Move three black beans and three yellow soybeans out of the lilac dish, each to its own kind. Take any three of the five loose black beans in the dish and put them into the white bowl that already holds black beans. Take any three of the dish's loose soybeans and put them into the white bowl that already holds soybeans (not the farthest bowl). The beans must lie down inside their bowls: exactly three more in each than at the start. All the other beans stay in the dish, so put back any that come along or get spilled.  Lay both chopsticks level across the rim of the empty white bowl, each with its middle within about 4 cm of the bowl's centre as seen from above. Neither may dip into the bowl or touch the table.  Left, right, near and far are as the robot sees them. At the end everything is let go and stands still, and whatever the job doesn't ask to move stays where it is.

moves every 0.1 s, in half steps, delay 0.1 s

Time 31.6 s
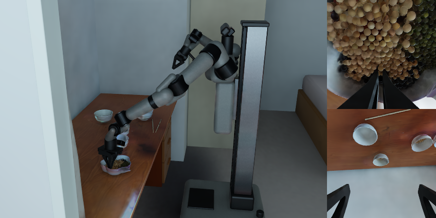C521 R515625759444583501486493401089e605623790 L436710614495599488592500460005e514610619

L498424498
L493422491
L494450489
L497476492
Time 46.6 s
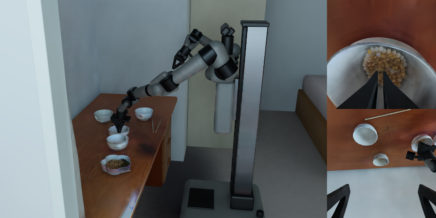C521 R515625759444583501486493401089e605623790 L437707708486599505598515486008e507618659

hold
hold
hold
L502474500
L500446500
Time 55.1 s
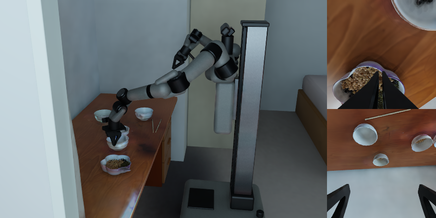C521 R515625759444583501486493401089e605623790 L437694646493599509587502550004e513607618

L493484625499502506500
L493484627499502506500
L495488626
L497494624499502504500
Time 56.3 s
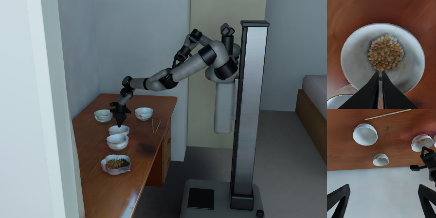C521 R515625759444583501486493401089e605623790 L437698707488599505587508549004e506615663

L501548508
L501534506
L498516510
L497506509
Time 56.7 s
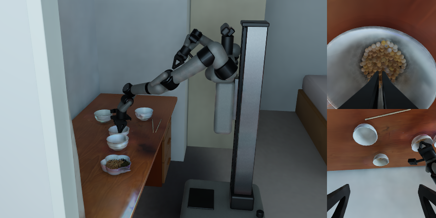C521 R515625759444583501486493401089e605623790 L438707707488599505587508549004e507618668

L499500506
L499500506
hold
hold
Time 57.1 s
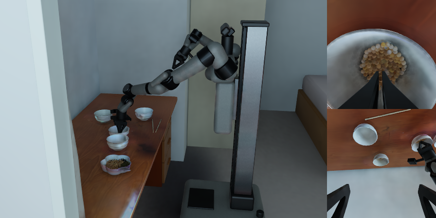C521 R515625759444583501486493401089e605623790 L438707707488599505587509549004e507618669

L499500504
hold
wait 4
L498500500498500502507
L500500500498500500507
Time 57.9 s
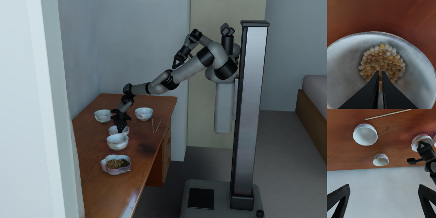C521 R515625759444583501486493401089e605623790 L437707707487599505587509549005e507618669

L500500502500500500505
hold
hold
hold
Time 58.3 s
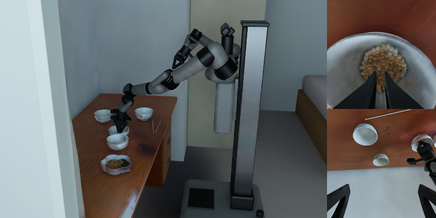C521 R515625759444583501486493401089e605623790 L437707707486599504587510549009e507618669

L502470500
L502438500
L491420457
L482418420499500504500
L486460373498496500500
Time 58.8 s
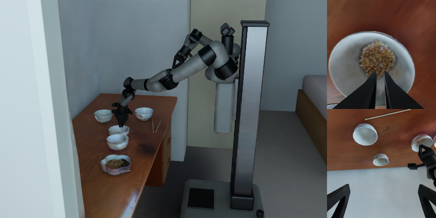C521 R515625759444583501486493401089e605623790 L439697708488599508588507547010e506616660

L487490352500494500500
L497506353502496498500
L499506363
L502504370504500497500
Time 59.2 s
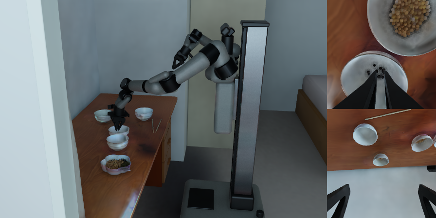C521 R515625759444583501486493401089e605623790 L437693683487599509587507548010e507612637

L500500370506500497500
L502500366
L502500366504498497500
L503500376
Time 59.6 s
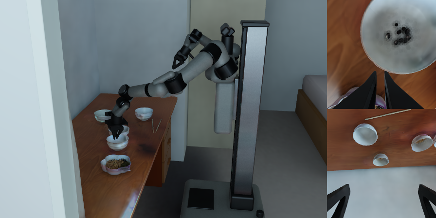C521 R515625759444583501486493401089e605623790 L437694658489599512588504548010e512608621

L503500378504500497500
L504516398
L503532415502500498500
L506544450
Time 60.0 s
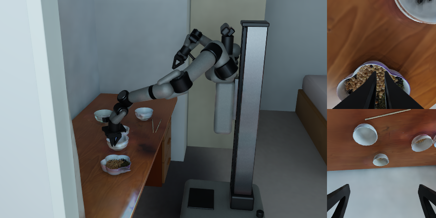C521 R515625759444583501486493401089e605623790 L437695639489598516588502547010e517605612

L505546477
L501534494
L499522504
L499512504
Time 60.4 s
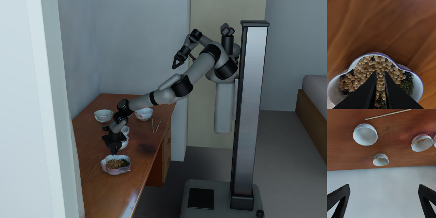C521 R515625759444583501486493401089e605623790 L438703633491598517588500548010e517609612

L496510499
L495506495
L495504497
L496500499
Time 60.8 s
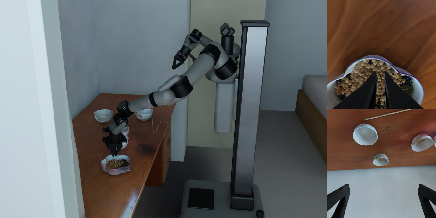C521 R515625759444583501486493401089e605623790 L438704634492598517588499547010e517610612

L496500499
L496500499
L496500499
hold
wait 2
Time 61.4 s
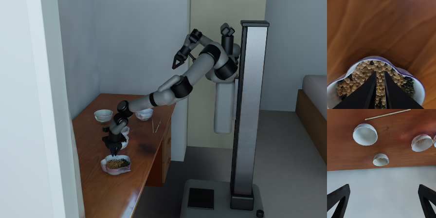C521 R515625759444583501486493401089e605623790 L438704634491598517588500547010e517610613

hold
L500508498
L500514498
L500514500
L501514504
L499510504
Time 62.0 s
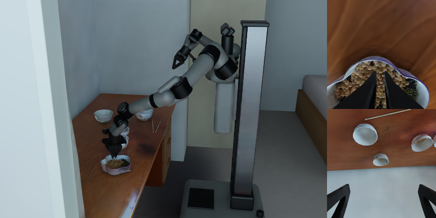C521 R515625759444583501486493401089e605623790 L438706633491598516588500548010e516612613

L500510502
L500512500
L500512500
L500510502
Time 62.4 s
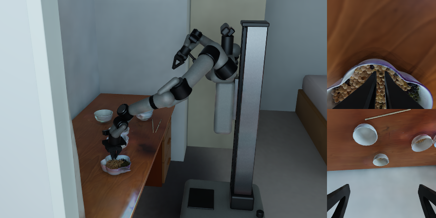C521 R515625759444583501486493401089e605623790 L438708633491598516588500548010e516613614

L501506504
hold
hold
hold
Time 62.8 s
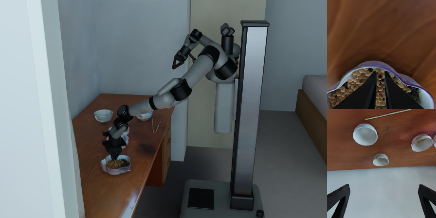C521 R515625759444583501486493401089e605623790 L438710634491598516588500547010e516614614

L500502498
L500504498
L500508500
L500510502
L500508502500500500496
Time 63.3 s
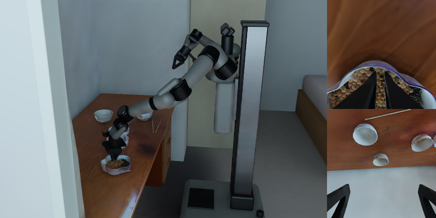C521 R515625759444583501486493401089e605623790 L437710633491598516588501547010e516614614

L502504500
L504504499
L504504499
L504504501
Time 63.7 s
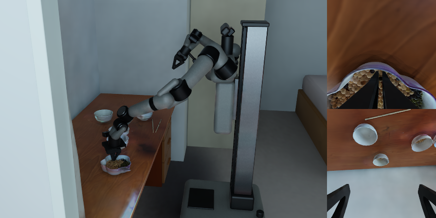C521 R515625759444583501486493401089e605623790 L437711633490598516588501548004e516614615

L504504501
L504500499
L504496499
L502486500
L502478498
L504460487
L505442479
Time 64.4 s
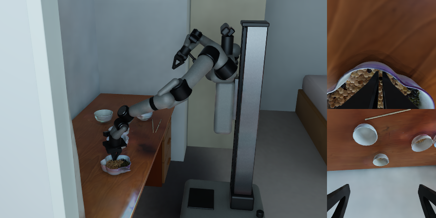C521 R515625759444583501486493401089e605623790 L439709634491598516588501547004e517612613

L499426480
L498424488
L500452498
L500478502
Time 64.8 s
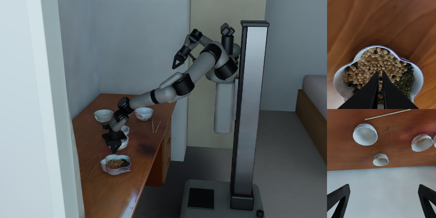C521 R515625759444583501486493401089e605623790 L437697631489598516588503547004e518606610

L504494501
L508500501
L504498501
hold
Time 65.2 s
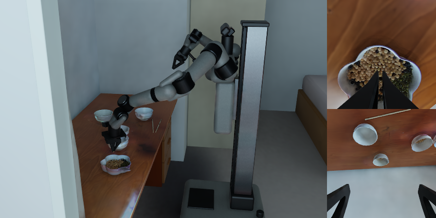C521 R515625759444583501486493401089e605623790 L438696631490598516588502547004e519605610

hold
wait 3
L498494525
L498488551
L494482590
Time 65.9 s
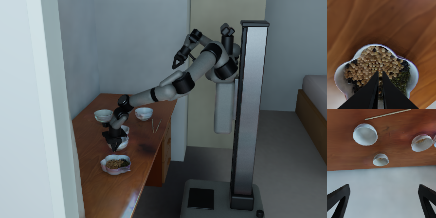C521 R515625759444583501486493401089e605623790 L439696632491598516587500549004e518605610

L486476620
L485476628
L487478625
L489482623
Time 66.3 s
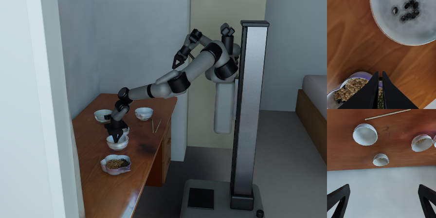C521 R515625759444583501486493401089e605623790 L439694652492598516588499548004e514606617

L487482625
L487486625
L488492619
L488498619
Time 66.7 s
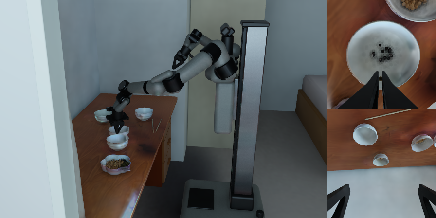C521 R515625759444583501486493401089e605623790 L438692676492598517588499548004e508609630

L488504621
L490512617
L493514612
L499536585
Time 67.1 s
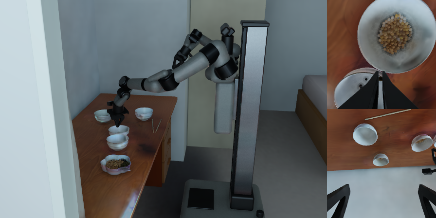C521 R515625759444583501486493401089e605623790 L436692697491598517588500548004e505613647

L499550561
L499562531
L500564512
L501550506
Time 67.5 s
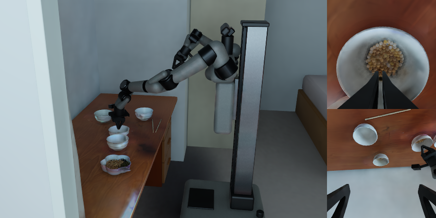C521 R515625759444583501486493401089e605623790 L436702706491598516588500548004e505616660

L501534508
L500514510
L499504508
L499502508
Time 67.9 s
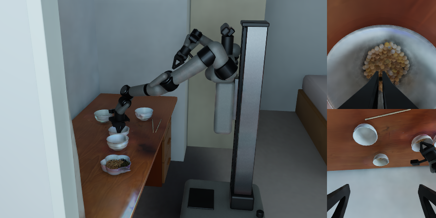C521 R515625759444583501486493401089e605623790 L436707706491598516588501548004e506618663

L499502506
L499502506
hold
hold
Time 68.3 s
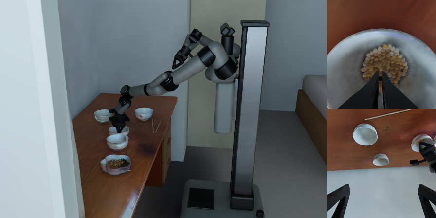C521 R515625759444583501486493401089e605623790 L436707707491598516588501548004e506618664

hold
hold
L498500500500500500507
L500500500500500500507
L500498502500500500505
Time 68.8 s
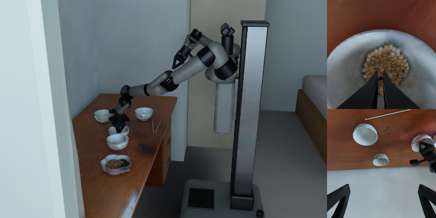C521 R515625759444583501486493401089e605623790 L436708707490598516588501548008e506618664

hold
hold
hold
L500472498
L500444498
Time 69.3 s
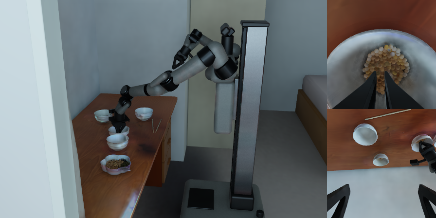C521 R515625759444583501486493401089e605623790 L437707707491598516588500547010e506618663

L496406486
L490384473
L505400441494504503500
L519422412492510501500
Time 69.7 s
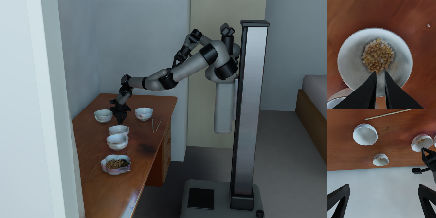C521 R515625759444583501486493401089e605623790 L439690707492598518589499546010e505612653

L533452386490512500500
L538470377492512499500
L542476380492512499500
L541472384494512499500
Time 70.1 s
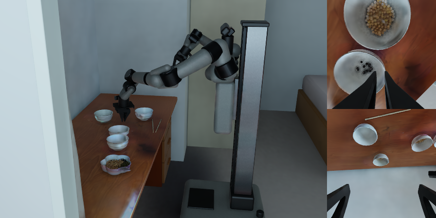C521 R515625759444583501486493401089e605623790 L446682688493599513593501536010e508603633

L539468389494514499500
L539470389494514499500
L541470386494514499500
L539468387492514501500
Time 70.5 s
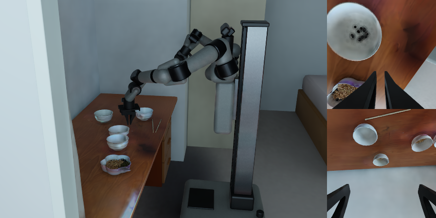C521 R515625759444583501486493401089e605623790 L456678668497599510597500526010e517593616

L539466387492514501500
L539466389492514501500
L540468391492514501500
L541468388494514501500
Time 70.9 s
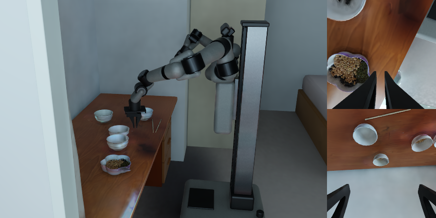C521 R515625759444583501486493401089e605623790 L465673647498600506599501515010e530582604

L540470395494514501500
L540470395492512501500
L535474412494512501500
L531476426496510501500
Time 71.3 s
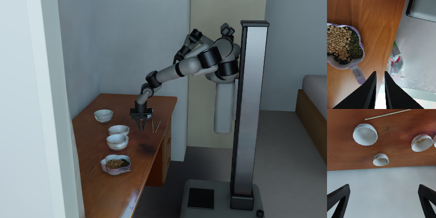C521 R515625759444583501486493401089e605623790 L473669627499600502600501505010e545575597

L522482446496508501500
L518486459496506499500
L509492478
L503494491
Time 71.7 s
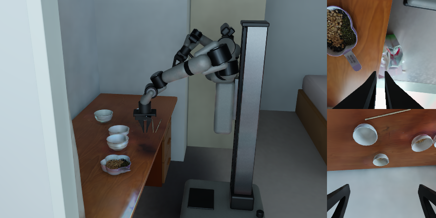C521 R515625759444583501486493401089e605623790 L478666618500600500600500500010e553573595

L499496496
L499496496
L499498496
hold
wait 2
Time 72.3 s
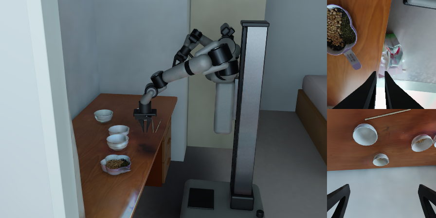C521 R515625759444583501486493401089e605623790 L478666617500600499600500499010e554572595

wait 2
Re500500500
R496500503498502500500e498500500
R491500505494504499500e496502503
R487500508490506498500e492502503
R481496511488510500500e490502504
R476496514486512500500e490504504
R472498516482514499500e487504506
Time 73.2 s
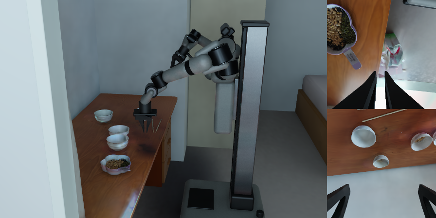C521 R513625760446584498482486403089e603623791 L478666617500600499600500499010e554572595

R469496519479516497500e485504506
R467494519477516497500e483504507
R462494518476516500500e481504507
R459496521473518498500e481504507
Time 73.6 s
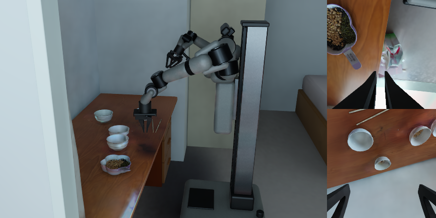C521 R507626763448585491472473408089e600624792 L478666617500600499600500499010e554572595

R455498521473520496500e477504508
R453498521473522496500e475504508
R450498520471522496500e473502508
R446500518469522495500e471502509
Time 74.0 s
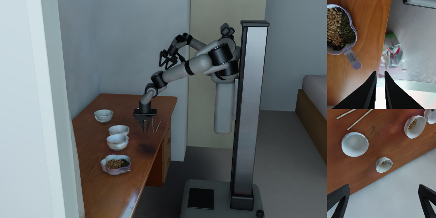C521 R498627766450585481458457420089e596625794 L478666617500600499600500499010e554572595

R444504517470520492500e469500509
R443504513470520492500e467500507
R443504511470522492500e469500507
R444510507472522490500e468498505
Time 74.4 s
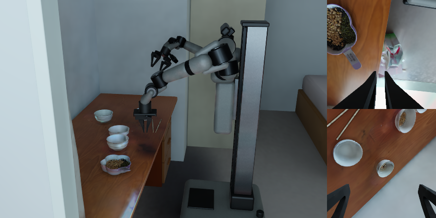C521 R488630769453583469444445438089e590625795 L478666617500600499600500499010e554572595

R443514501474520490500e466496505
R443518497474520488500e464496504
R444522492476520488500e462494504
R447524486477520485500e464490502
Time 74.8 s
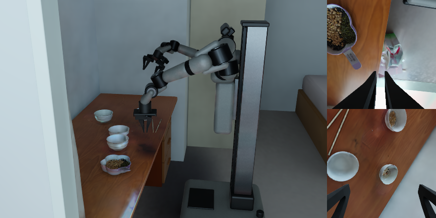C521 R477636768457581460430442458089e583624796 L478666617500600499600500499010e554572595

R450528479481518485500e462488502
R454532477485518484500e462486500
R459534472487516484500e461484498
R465538467489516481500e463482498
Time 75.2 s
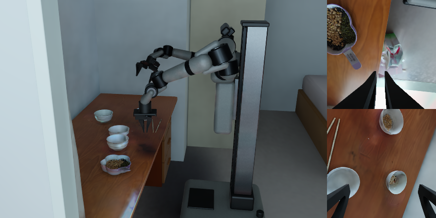C521 R469645763463581454418448475089e576622796 L478666617500600499600500499010e554572595

R470540466493514481500e463480496
R476542463497514482500e465480495
R482542464501512482500e467478493
R491546465503512481500e469476493
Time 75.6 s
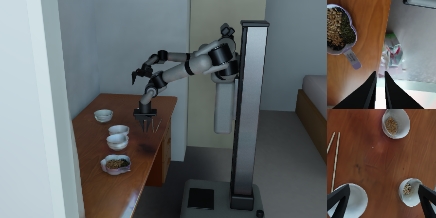C521 R465656755472584453409461486089e569618796 L478666617500600499600500499010e554572595

R497548468507512483500e470474492
R504548471512510484500e472472492
R508548476514508486500e474472492
R514546484514508486500e476472492
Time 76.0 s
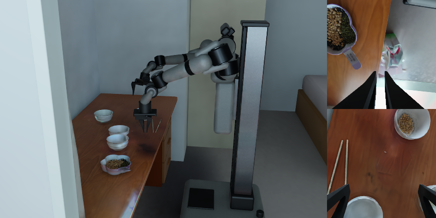C521 R467668748482589459403476491089e563614794 L478666617500600499600500499010e554572595

R519544489516508487500e480472491
R521542495521506489500e482472491
R524540500521506491500e482474491
R523536507521506491500e484474490
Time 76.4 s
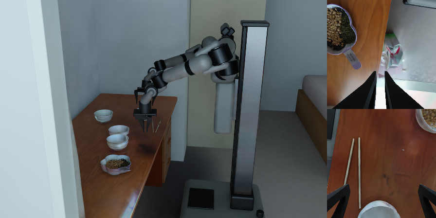C521 R473679745490595470401488493089e560609792 L478666617500600499600500499010e554572595

R526534512521504493500e486474490
R525528516521504495500e489476492
R523524519521504495500e491478491
R519520521520504497500e491480491
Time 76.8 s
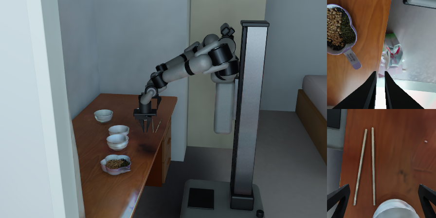C521 R480687747497599484400496495089e558604790 L478666617500600499600500499010e554572595

R519518521518502497500e493480493
R518514522516500498500e495484495
R511510521514502500500e497486494
R507506517512502500500e497488496
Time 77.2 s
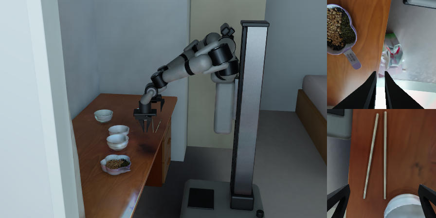C521 R485691751501600495400501497089e557601789 L478666617500600499600500499010e554572595

R504504514508500501500e497492496
R502502510e500494498
R499500506e500496500
R499500504
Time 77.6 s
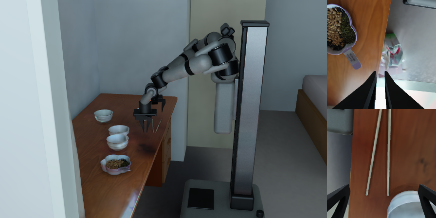C521 R487692752501600499400501497089e556600789 L478666617500600499600500499010e554572595

R497500505
R496500503
R498500502
hold
